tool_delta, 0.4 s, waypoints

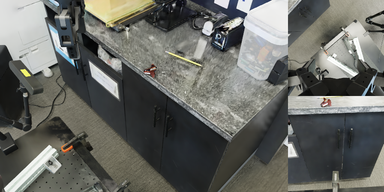R -138 341 466, -1 100 -1, 2 -1 -100, 85. Camera 1179, 0 74 68, 100 0 0

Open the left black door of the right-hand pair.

R549459581492493444500
